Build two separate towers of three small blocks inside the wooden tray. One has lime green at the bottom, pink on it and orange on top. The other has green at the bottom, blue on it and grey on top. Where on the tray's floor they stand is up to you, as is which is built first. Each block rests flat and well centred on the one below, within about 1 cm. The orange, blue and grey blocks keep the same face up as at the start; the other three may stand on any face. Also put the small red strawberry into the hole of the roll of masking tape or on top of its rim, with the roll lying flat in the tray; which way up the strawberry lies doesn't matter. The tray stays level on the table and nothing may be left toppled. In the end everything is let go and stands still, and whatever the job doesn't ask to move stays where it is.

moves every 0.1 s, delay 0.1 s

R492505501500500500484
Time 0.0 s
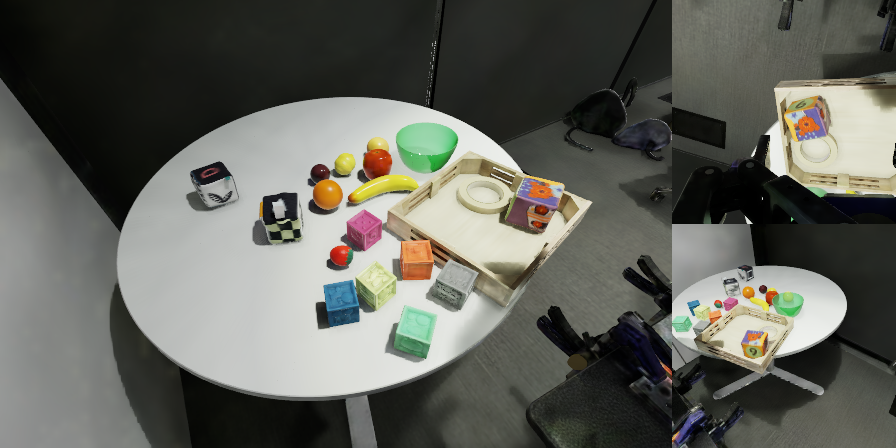C545 R600547341511596524420523445088e656473224

R483511502500500500484
R471518504499502500487
R461525504498504501500
R458526504497505502500
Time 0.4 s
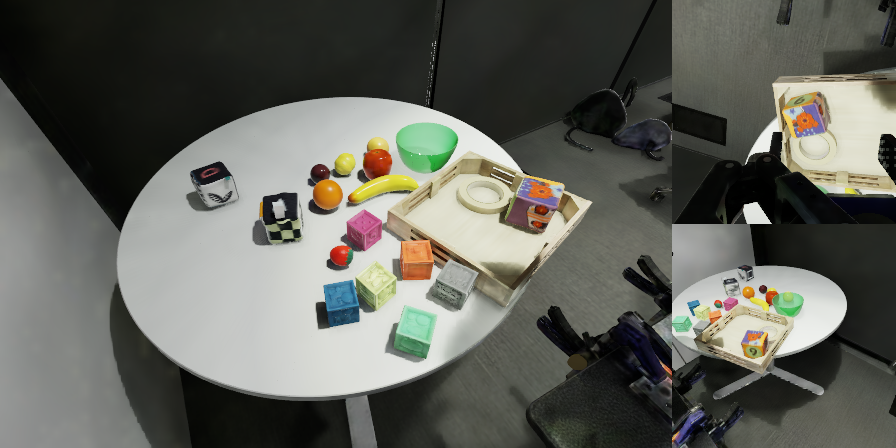C545 R596549342512596525420524445072e654472226

R456527505496506502500
R454525505496508503500
R451525506496509503500
R462517505496507503500
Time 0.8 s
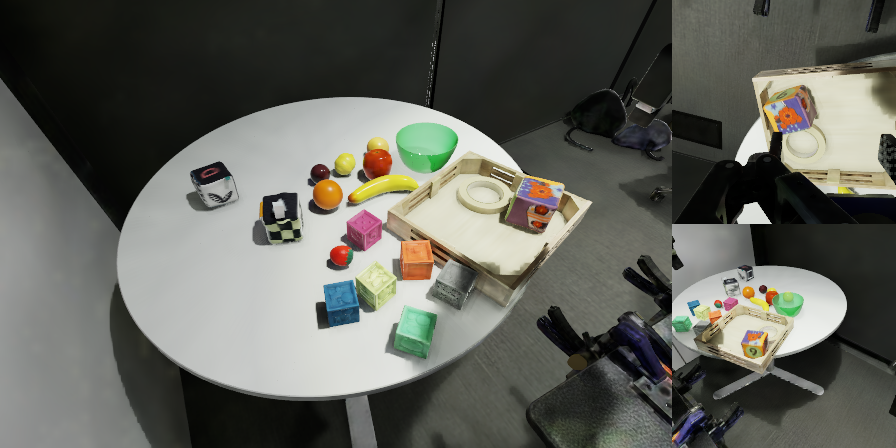C545 R585558343512596524417523449072e648465235

R462518505495507503500
R460519506495509503500
R456522507496510503500
R465517506496508502500
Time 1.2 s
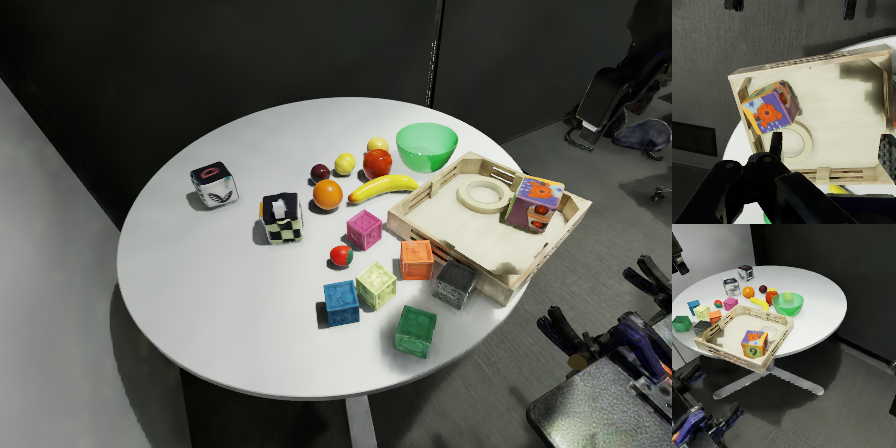C545 R575564344511597521414520454072e641460244

R464519507496508503500
R462520508496509503500
R457523509496510503500
R465518507496508502500
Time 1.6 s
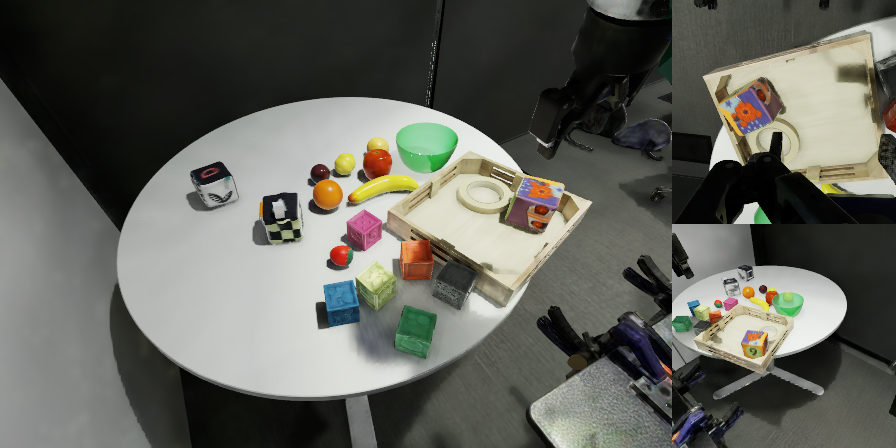C545 R565570345510598519410517459072e634457254

R464519508496508502500
R462520510496509502500
R458523511497510502500
R467518510497508501500
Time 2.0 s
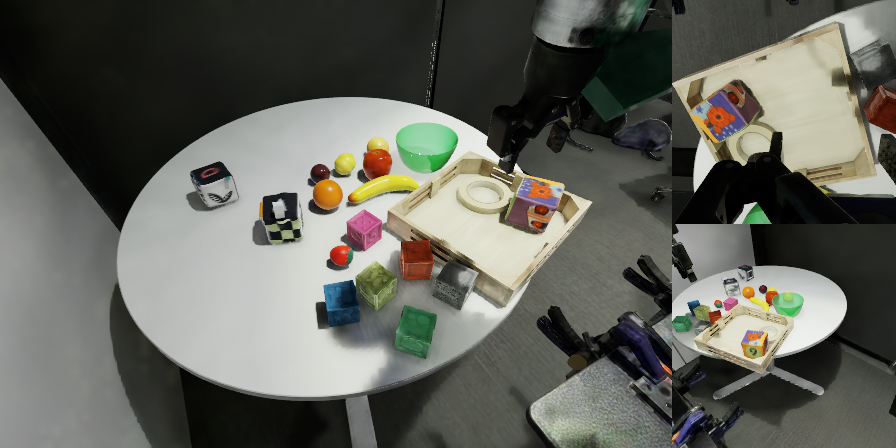C545 R555575346509599515407513466072e627456264

R466520511497508501500
R464521512498508502500
R459524513498509502500
R468519510498507501500
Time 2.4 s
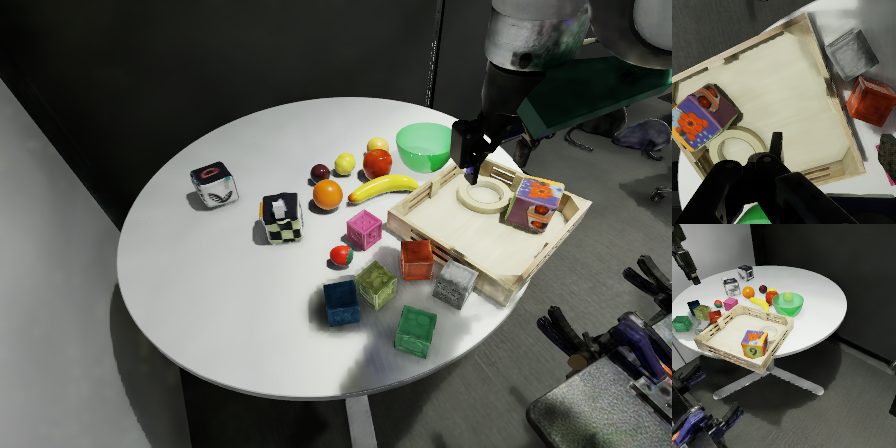C545 R546581347507599512404510472072e622456276

R466520510498507501500
R463521511498508501500
R457523512498509502500
R466519510498507501500
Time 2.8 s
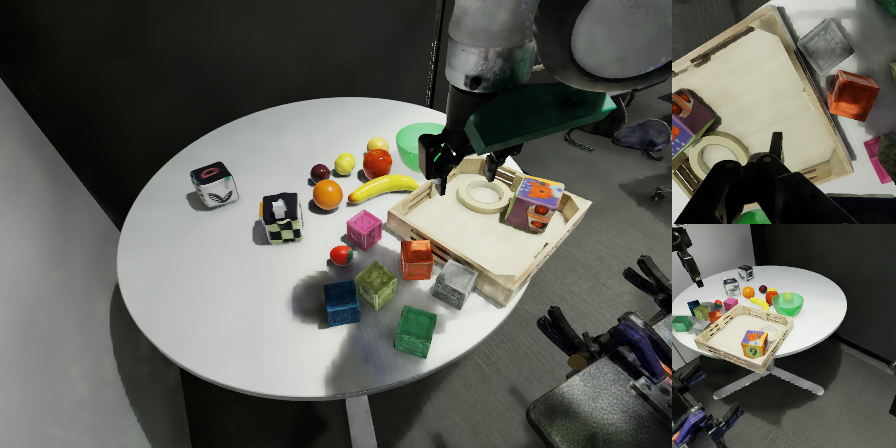C545 R537587349507599510403508479072e616459287

R464521509497507501500
R461523509498508501500
R456525510498509502500
R465520508498507501500
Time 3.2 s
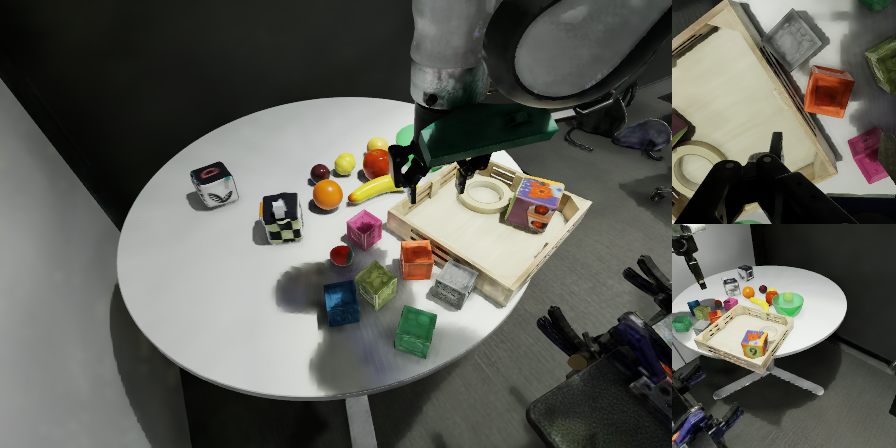C545 R527593350505600507401506486072e611463297

R465522510498507501500
R463523512499508501500
R459525513499509501500
R467520510499507501500
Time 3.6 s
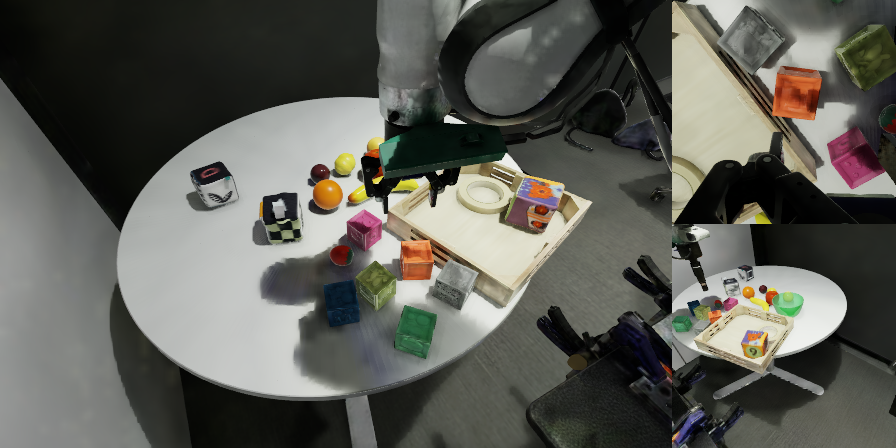C545 R516600351503600504400503493072e604470306

R466523510499507501500
R464525512499508501500
R459527513499509501500
R467522511500506500500
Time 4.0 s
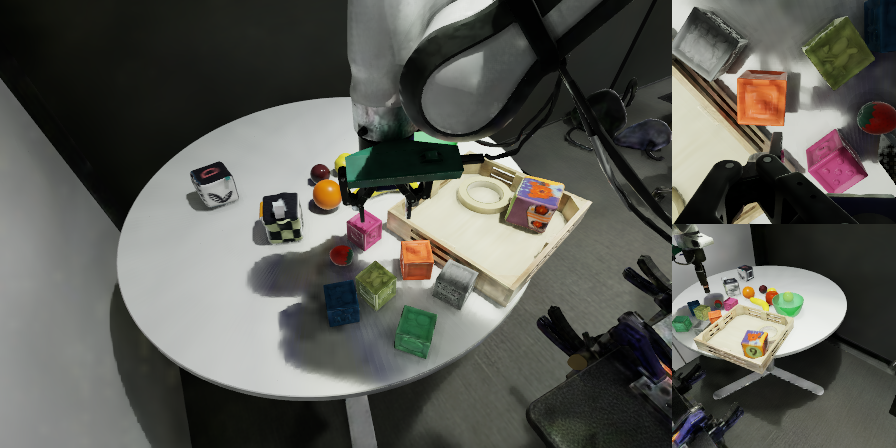C545 R508606352501600501400501499072e599475312

R466525511500505500500
R468525511501505499500
R468524512501505499500
R471522511501504499500
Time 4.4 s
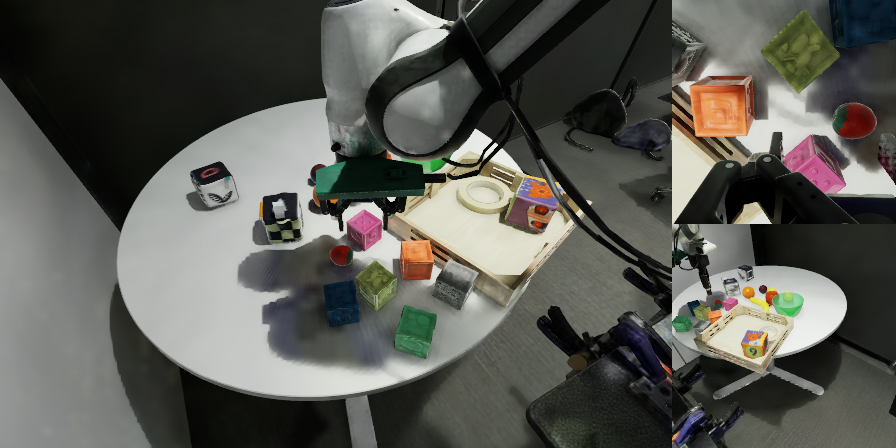C545 R499612353499600499400499504072e593483316

R478517510501503499500
R484515510501503498500
R487513510502502498500
R489511509502502498500
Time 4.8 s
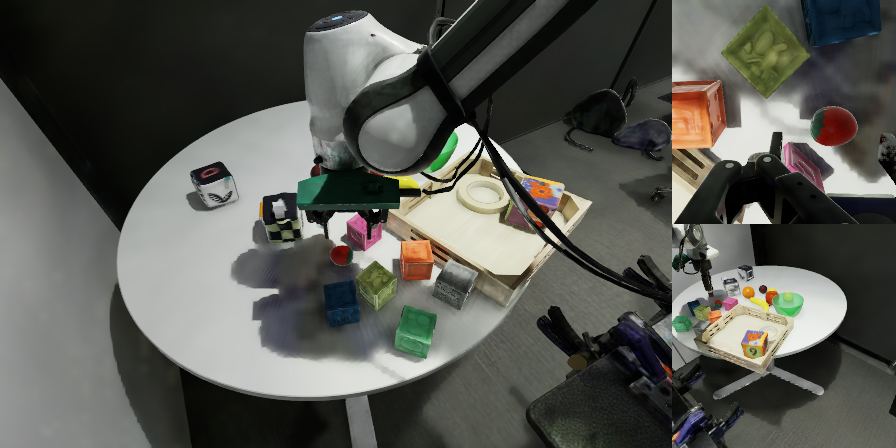C545 R493618354498600498400498507072e588489319

R491510507502501497500
R492509507502501497500
R492509507502501497500
R493509507502501497500
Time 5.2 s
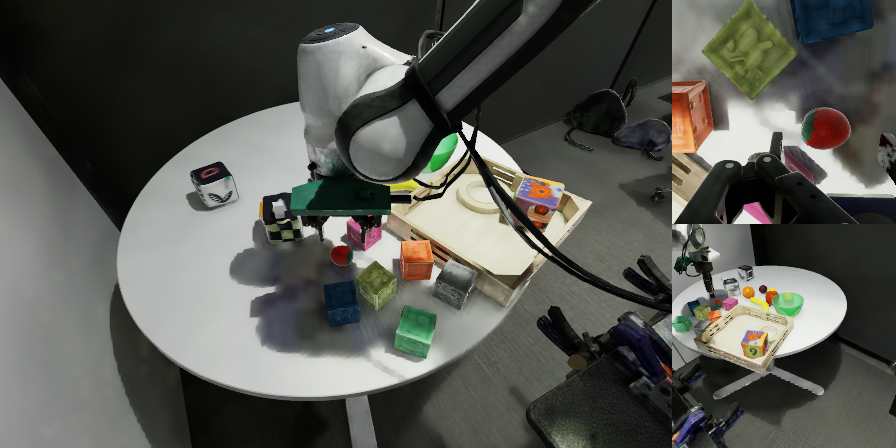C545 R491621355498600498400498507072e586492319

R494509507502501497500
R496506506502501497500
R498503506502501497500
R499501506502501497500
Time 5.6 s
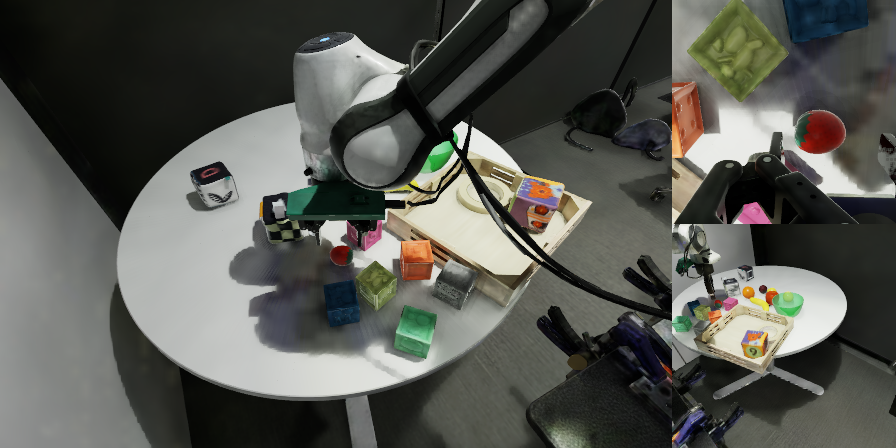C545 R489623355498600498400498507072e585495320

R500500506502501497500
R500500506502501497500
R500500504502501498500
R499501503
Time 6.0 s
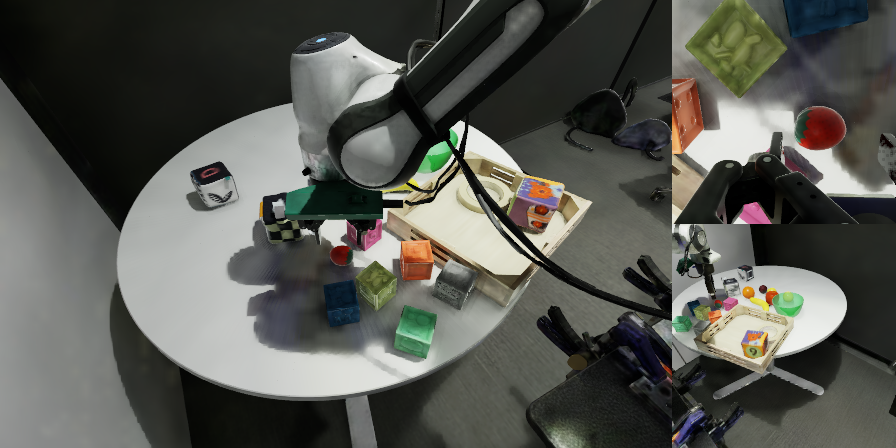C545 R489623356499600500400499508072e584495320

R500501501
hold
hold
hold
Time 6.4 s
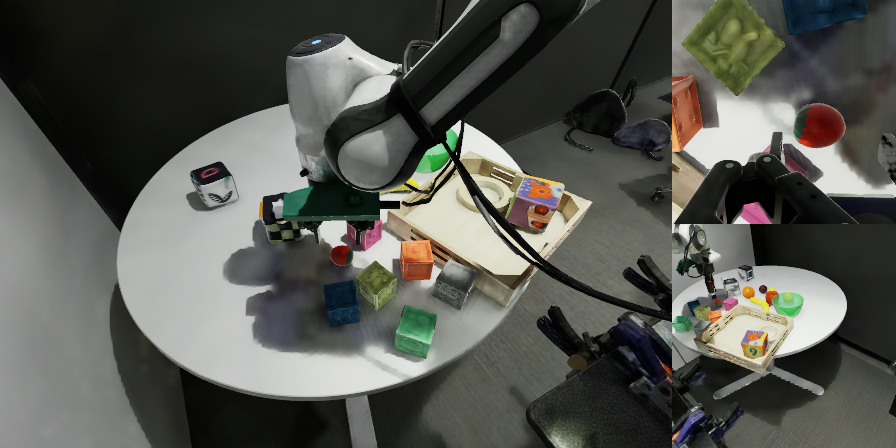C545 R489623357500600500400500508072e583496320

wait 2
R501510502
R501519504
R501522505
R498524504
R495522503
R494519502
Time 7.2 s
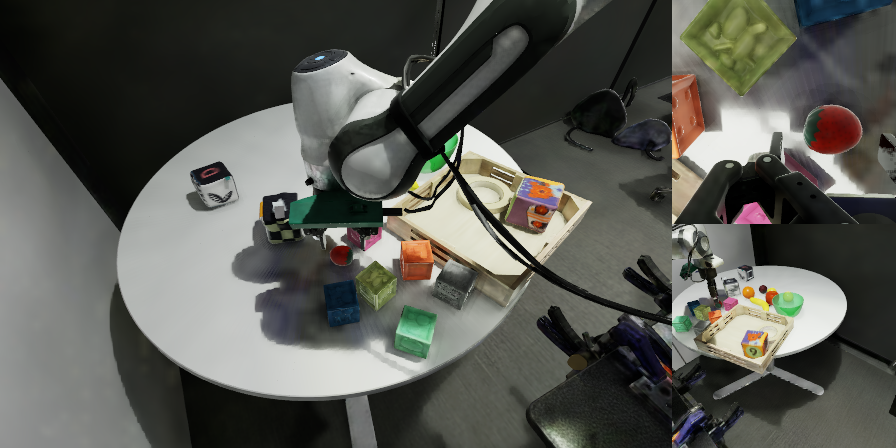C545 R491629358502600500400502509072e582499321

R493516501
R494513501
R494511501
R494510502
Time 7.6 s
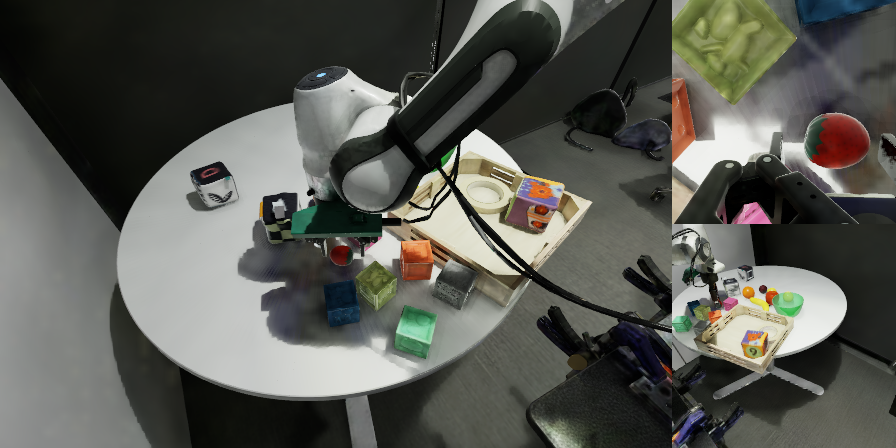C545 R491634358502600499400502508072e581502322

R494510502
R494509502
R495506501
R495504501
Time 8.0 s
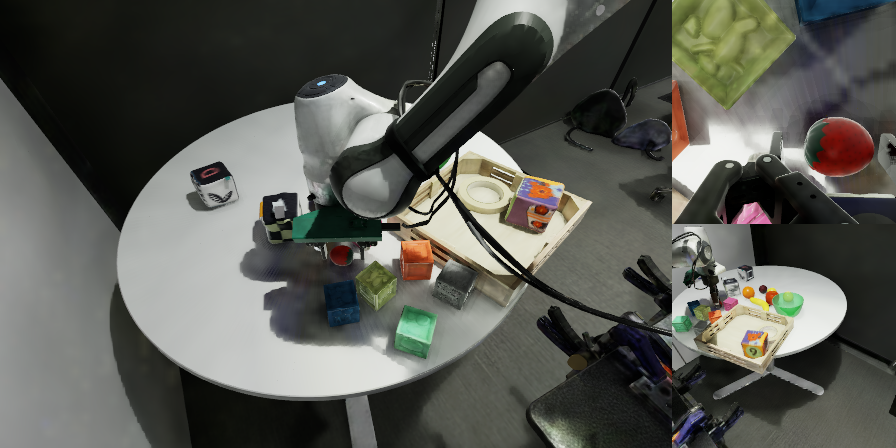C545 R491637358502600499400502508072e580504322

R495502501
R495501501
R495501501
R495501501
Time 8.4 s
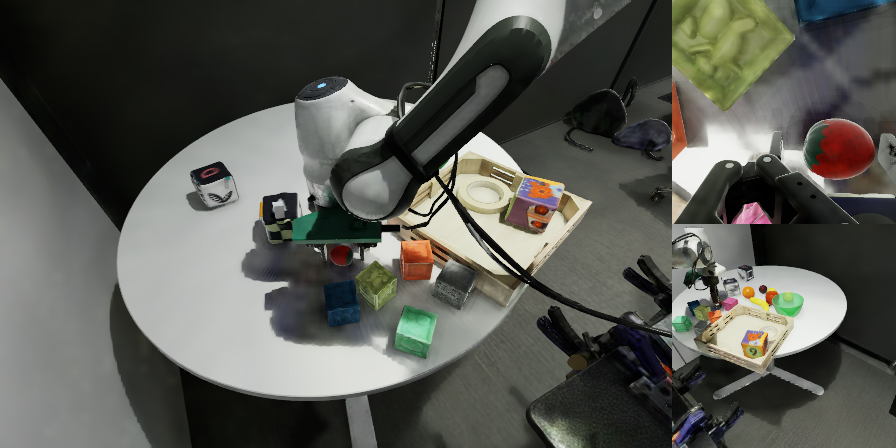C545 R490637358501600500400501508072e580504322

R497501501
R498501501
hold
hold
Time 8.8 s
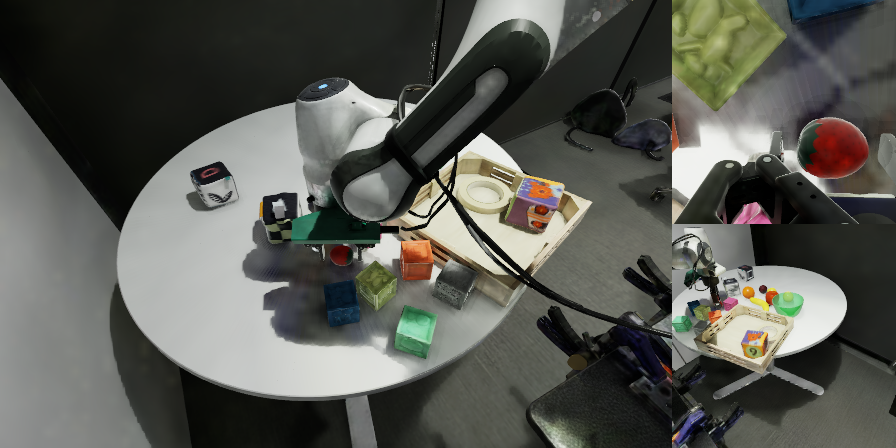C545 R489637358500600500400500508072e580504322

hold
hold
R501499499500500499460
R501499499500500499460
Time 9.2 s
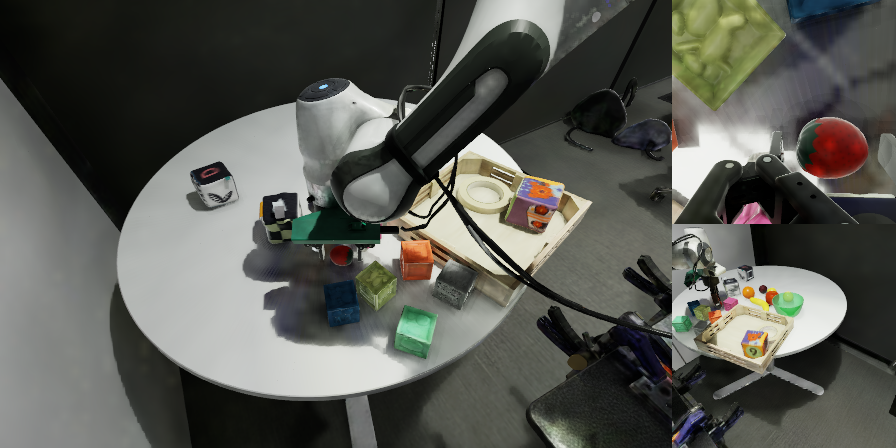C545 R489637358500600500400500508070e580504322

R501499499500500499460
R501499500500500500460
R501499500500500500460
R502500500500500499460
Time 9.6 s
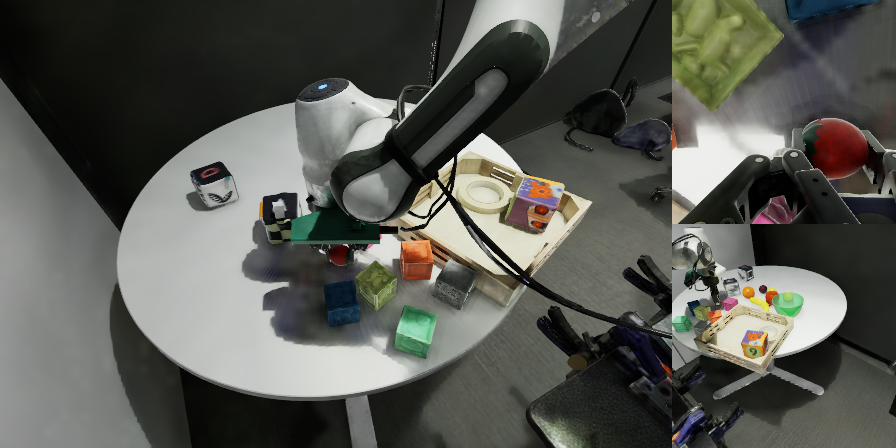C545 R489637358500600500400500508044e579504322

R502500500500500499460
R502500500500500499460
hold
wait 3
R501489500
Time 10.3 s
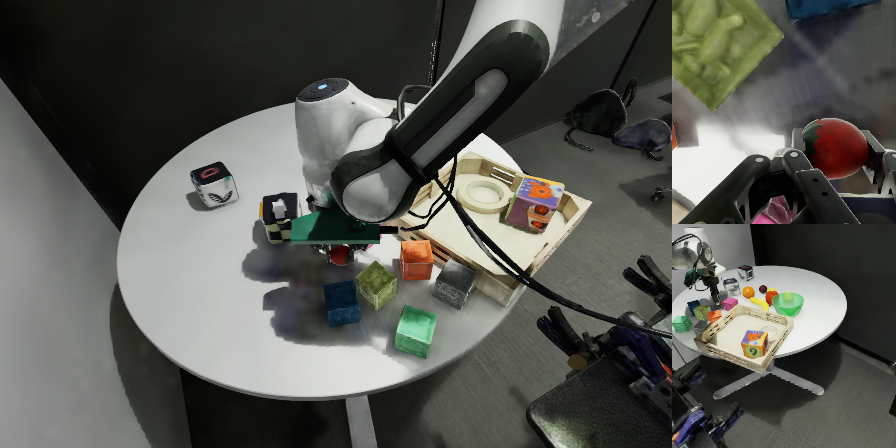C545 R489637358500600500400500508043e579504322

R501479499
R500458499
R500439499
R506429499
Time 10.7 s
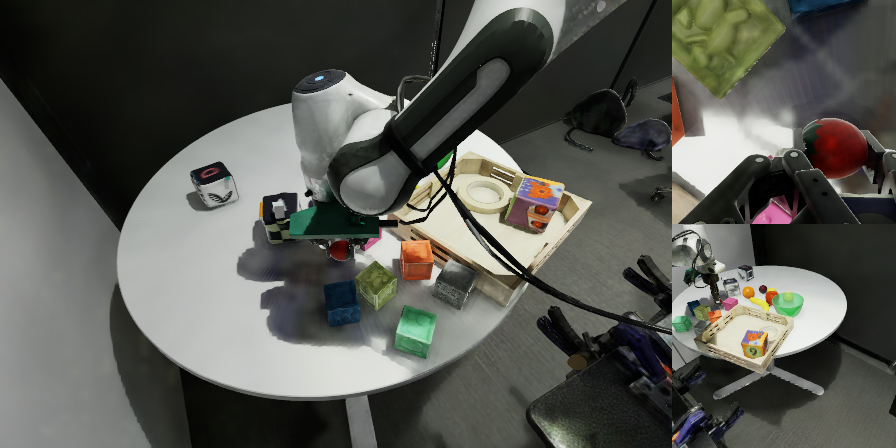C545 R489631360501600502400501508043e581500320

R514426499
R529443502496498501490
R542460505496496502490
R548475507495494502490
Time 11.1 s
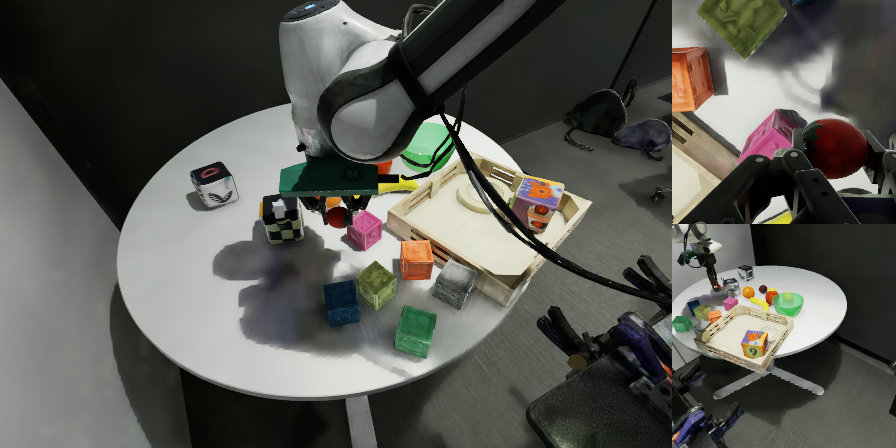C545 R492612364502600504400502509043e586490318

R550488508495492502490
R548494508496490503490
R546496508496489503490
R533497502497491504490
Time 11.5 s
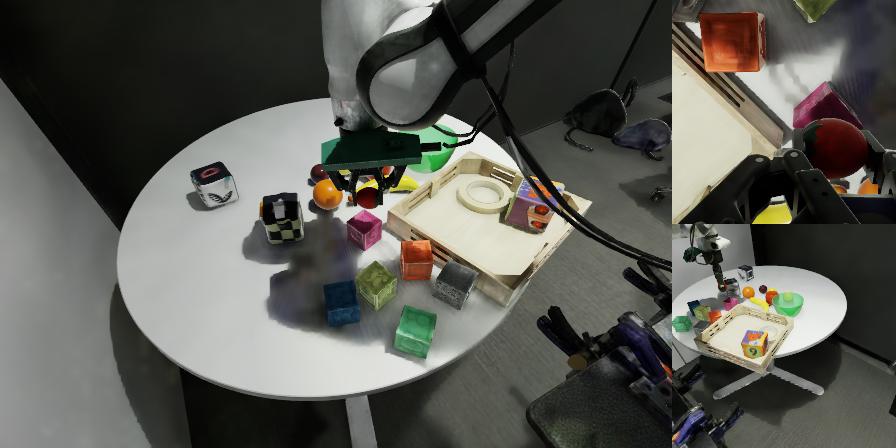C545 R506610370504600503400504503043e593485318

R531498502497490504490
R532499503497489505490
R537500507497488504490
R529499504497491505490
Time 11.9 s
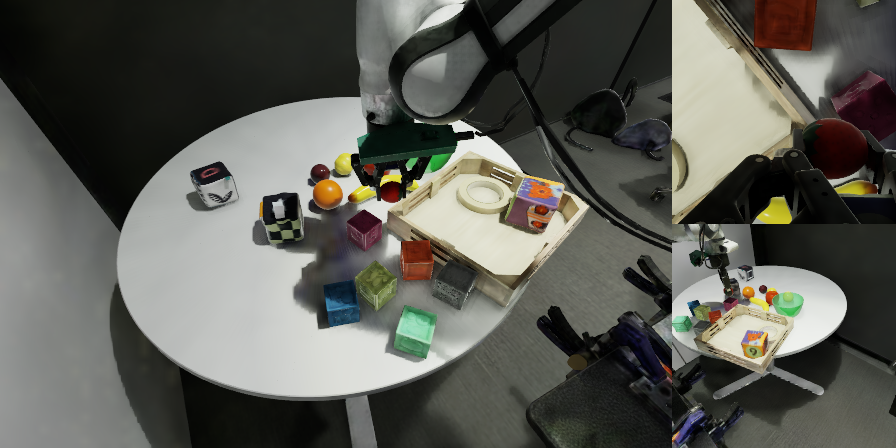C545 R516611374504600502400504495043e598482319

R531500506498491505490
R532500506498490505490
R537501508498489504490
R529499505498491504490
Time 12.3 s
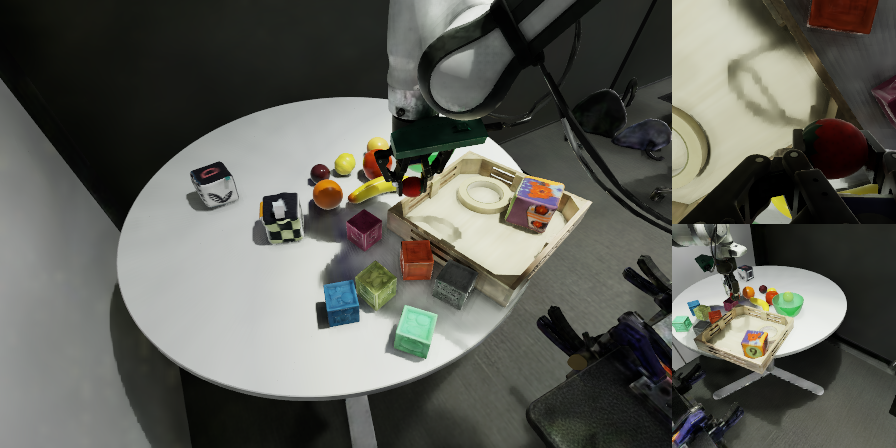C545 R527613379504600501401504487043e603480321

R530500507498491504490
R531500508499490505490
R536501510499489505490
R529500507499491504490
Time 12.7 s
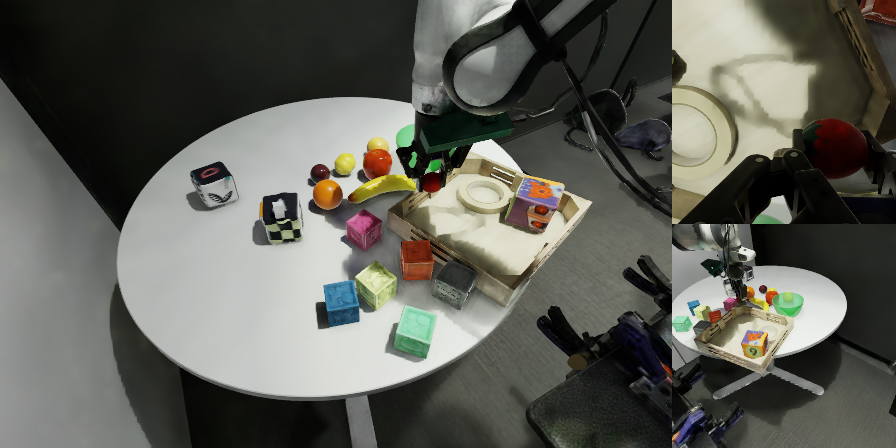C545 R537615383504600500402504480043e607479322

R531500508499491504490
R532501509500490504490
R536502512500488504490
R529501509500490504490
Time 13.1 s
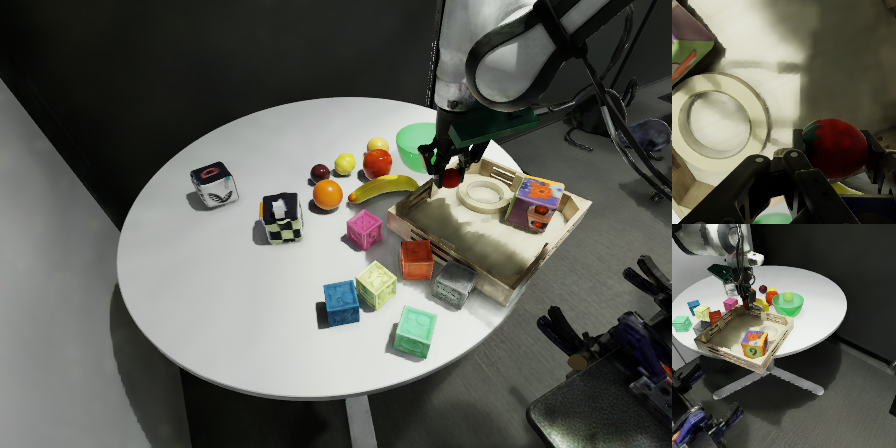C545 R547617388503600500404503473043e612478324

R530503510500490504490
R531505511501490504490
R535508514501489504490
R528506510501491503490
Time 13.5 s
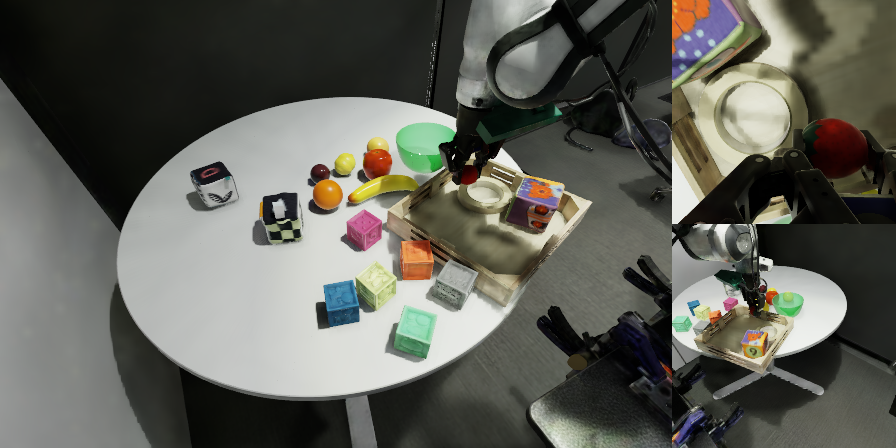C545 R557619392503600499406502465043e616478325

R525510509501493503490
R519513508501494503490
R516516508501494503490
R514517508501494503490
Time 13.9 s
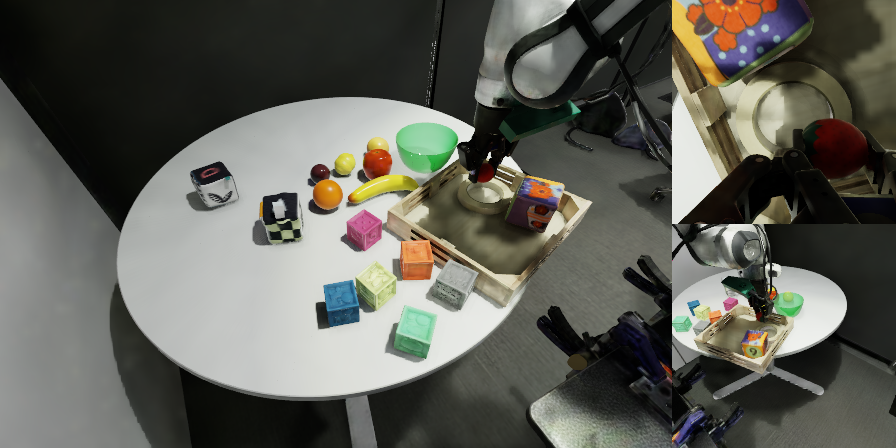C545 R566621396503600499408502462043e619479327

R511515507501495504490
R506511506501495504490
R502510504501496504490
R500509503501496503490
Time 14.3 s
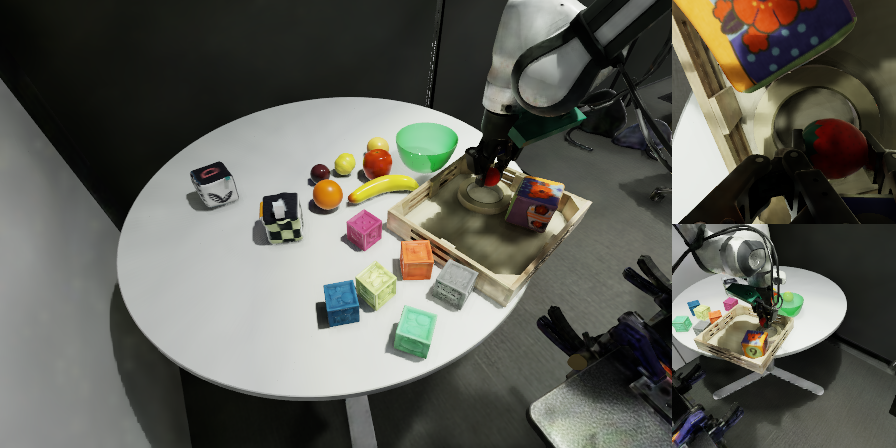C545 R571626397503600499408502460043e620481329

R498510503502496503490
R497510504502497503490
R497511504502497503490
R497511504501497503490
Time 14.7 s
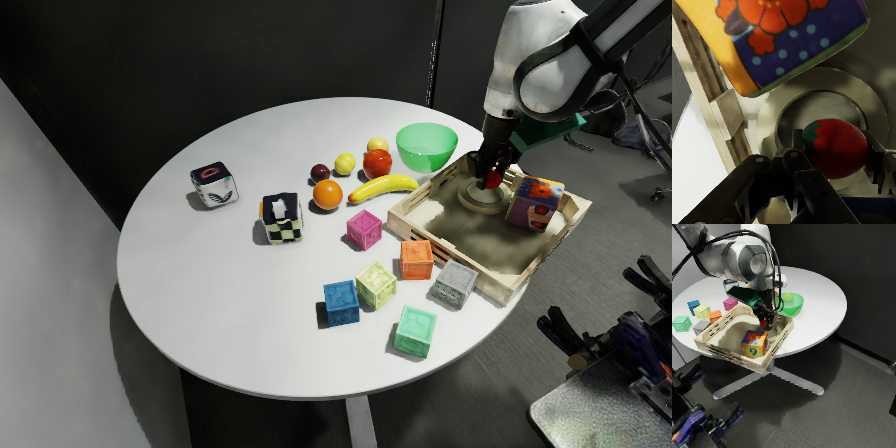C545 R572628397502600499409502460043e620482330

R496509504501497503490
R495506504502497503490
R495503505502497503490
R495502505502497503490
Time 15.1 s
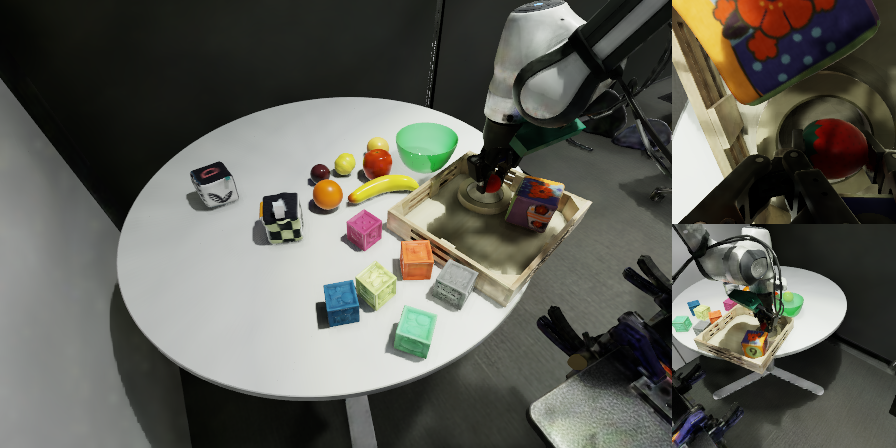C545 R572630397502600498409501460043e620483331

R495501504502497503490
R495501504502497503490
R496501503501497502490
R498501501
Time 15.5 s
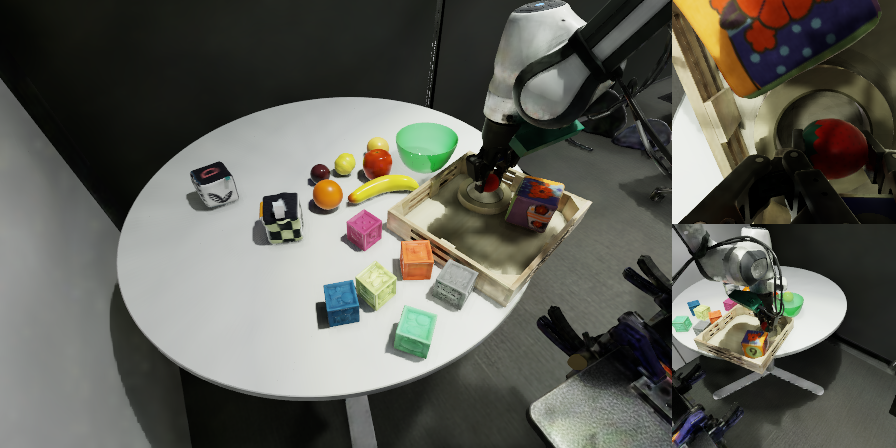C545 R571630398501600500409500458043e620483331

hold
hold
hold
hold
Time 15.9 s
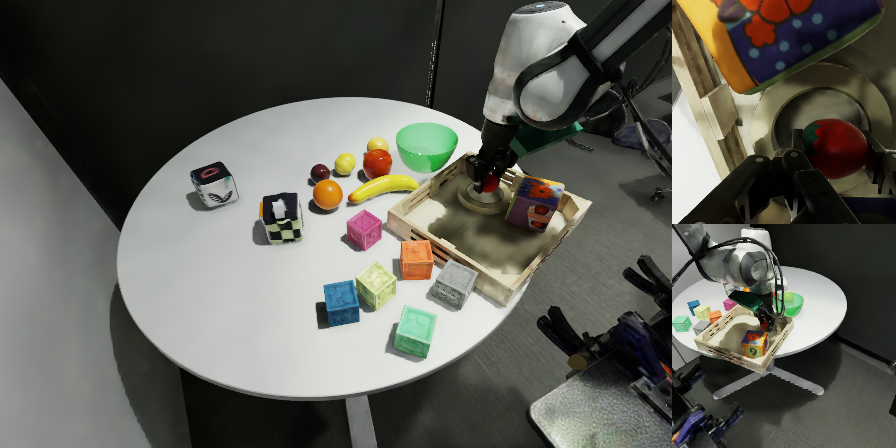C545 R571630398500600500410500457043e620483332

R501505503
R501511505
R501515504
R500518504
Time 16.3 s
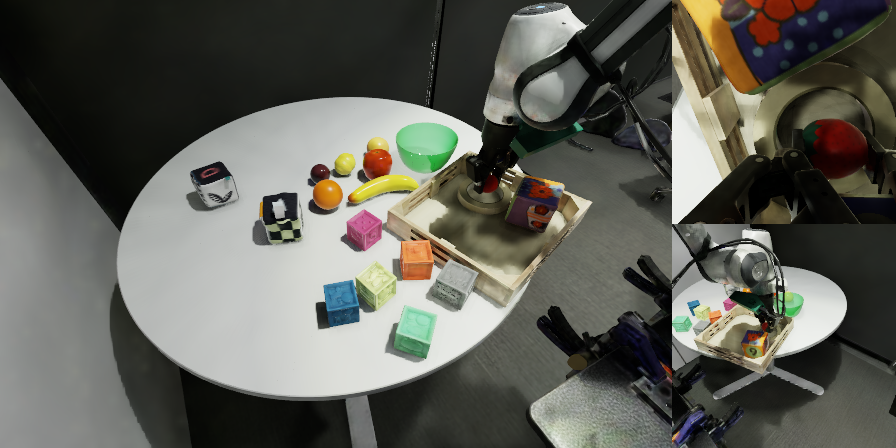C545 R571632399500600500410500457043e620484332

R500514503500501500514
R499509502500501500513
R499504502501501499513
R499501502501500499507
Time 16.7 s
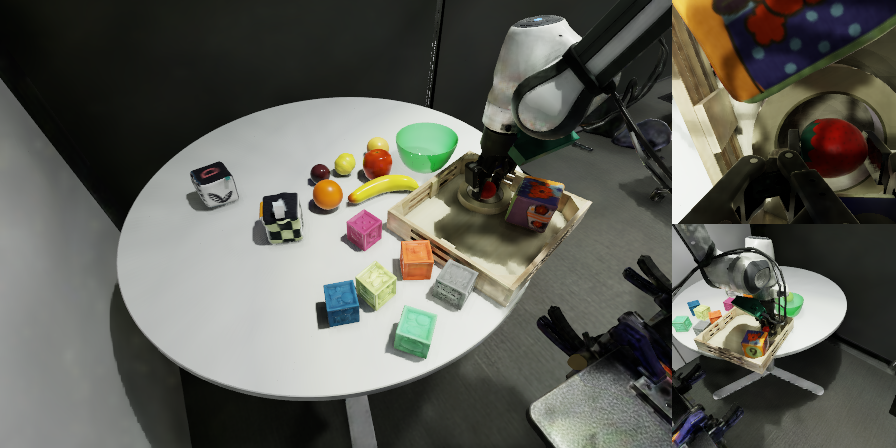C545 R571636399499600499410499457053e620487335

hold
hold
hold
hold
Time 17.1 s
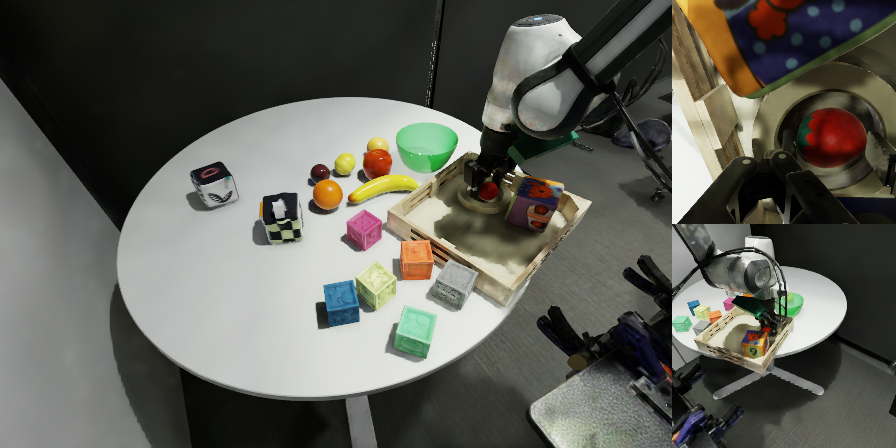C545 R571635399499600500410499456056e620487334

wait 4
R500491500
R500480500
R497464495500501499523
R495448489500500499523
R489447474499498499520
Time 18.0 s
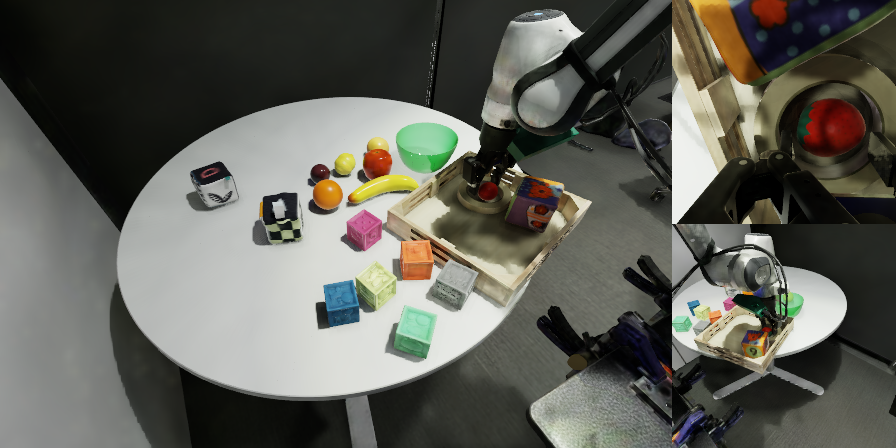C545 R570632401499600501410500456064e620485333

R485452460498496499511
R484461450497494499500
R491474457497495499500
R491481456497494499500
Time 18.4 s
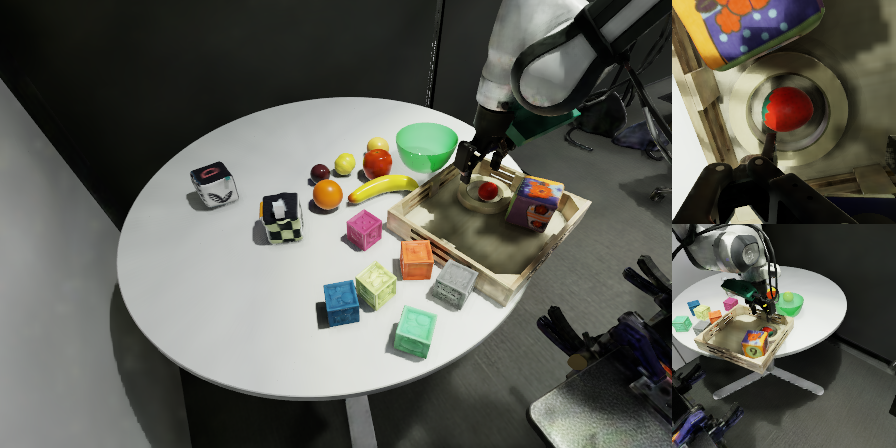C545 R564621395499600503413501451080e619478326

R490485454497492499500
R485486450497490499500
R488487459498492500500
R487487458498492500500
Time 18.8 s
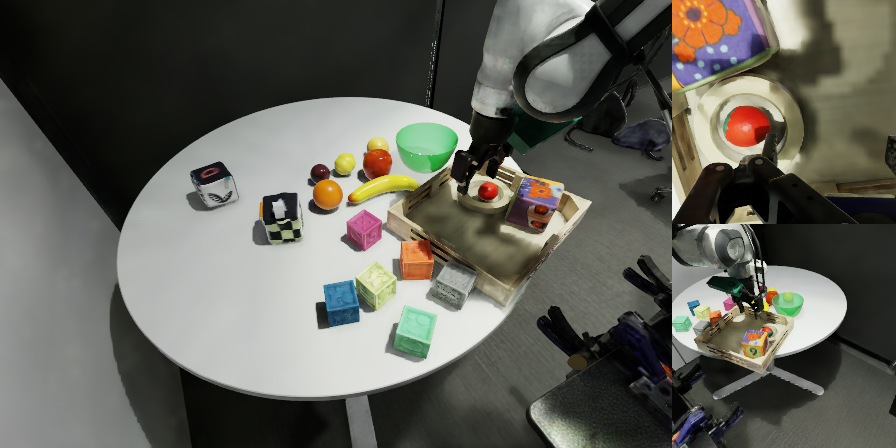C545 R558619384500600501417500444080e618474322

R486488457499491500500
R483490453499489500500
R487490461499491500500
R487490461499491500500
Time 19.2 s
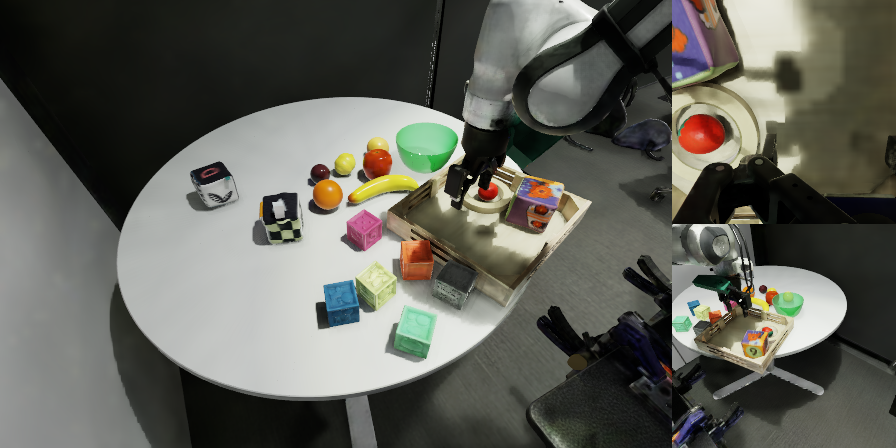C545 R552618373500600500423500436080e616472318

R487490461500490500500
R484491456500489500500
R489492464500491500500
R488491463500491500500
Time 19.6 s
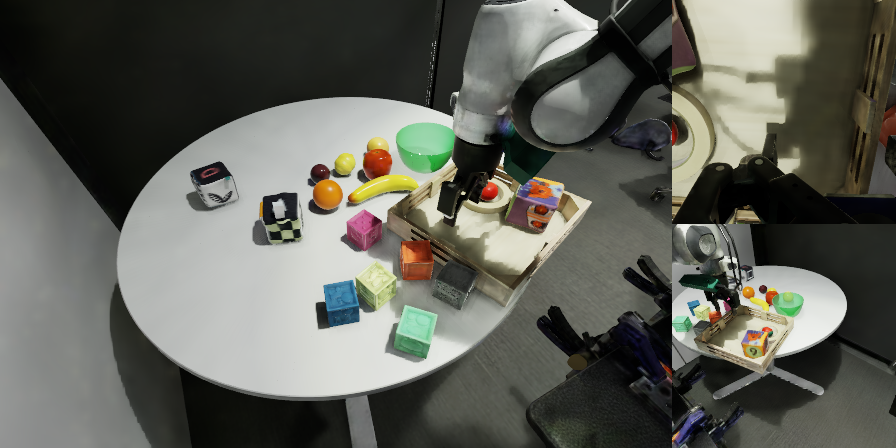C545 R545617362500600499430499428080e613471315

R488491462501490500500
R485491458501489500500
R490492465501491499500
R489492465501490499500
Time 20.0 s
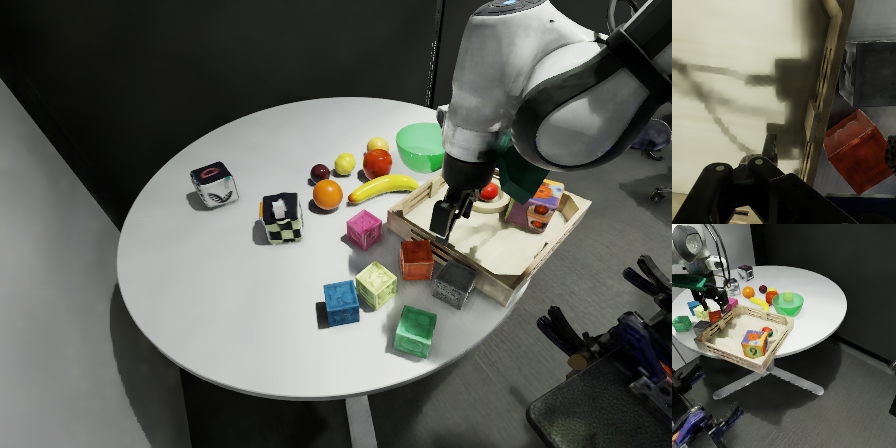C545 R539617353499600499436498423080e611470312

R488492465501490499500
R486492460501488499500
R491493468502490499500
R490493467502490499500
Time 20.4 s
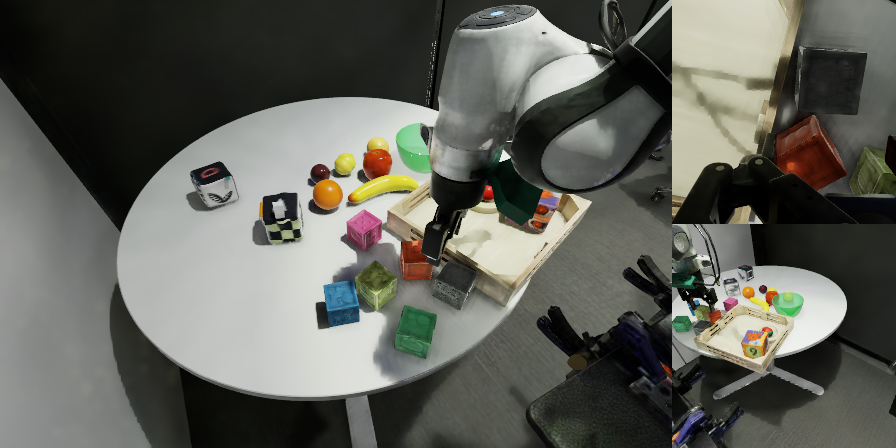C545 R533617342499600498445498417080e609469310

R489494466502490499500
R486494461502489499500
R490494468501492499500
R489497468501493499500
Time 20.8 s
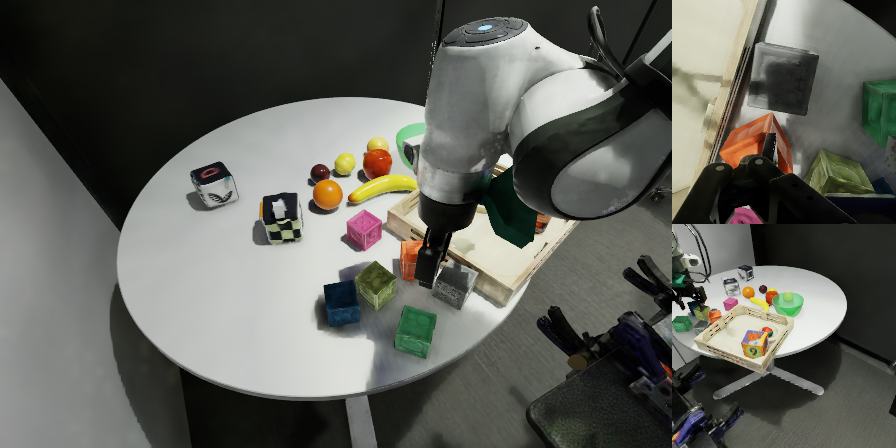C545 R527617332499600499454498411080e606469307

R490499470501494499500
R490500471501495499500
R490501472501496499500
R492501478
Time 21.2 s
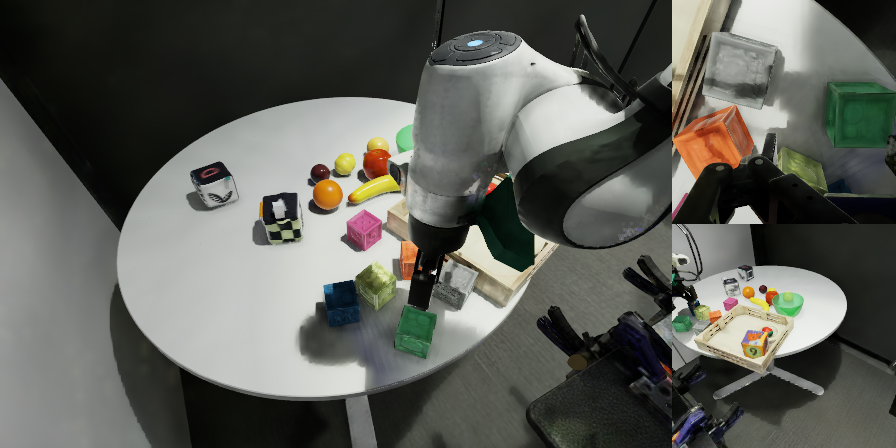C545 R522617324499600499462499408080e603469305

R494504483
R495506487
R495507490
R495507492
